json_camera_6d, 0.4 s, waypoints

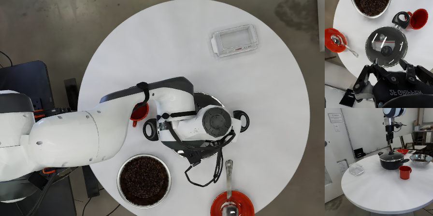R 131 56 1154, 1 8 100, -50 -86 7, 72. Camera 1386, 1 -7 -100
{"arm": {"position": [0.131, 0.056, 1.154], "rotation": [-0.866, 0.500, -0.031, -0.500, -0.863, 0.071], "gripper": 0.072}}

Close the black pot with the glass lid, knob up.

{"arm": {"position": [0.125, 0.049, 1.083], "rotation": [-0.865, 0.501, -0.041, -0.502, -0.863, 0.057], "gripper": 0.072}}
